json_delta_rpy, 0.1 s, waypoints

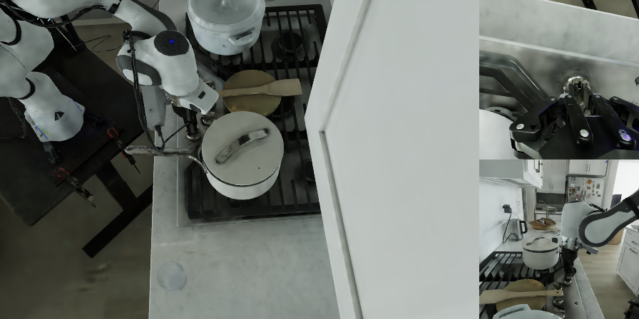R 467 214 48, 1 -1 -100, -82 57 -1, 15. Camera 961 -126 983, -31 34 -89, 75 66 -1

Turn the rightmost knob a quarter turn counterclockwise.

{"arm": {"position": {"x": -0.1, "y": 0.0, "z": 1.0}, "rotation": {"roll": 0.5, "pitch": 0.4, "yaw": 30.7}, "grip": 0.00}}
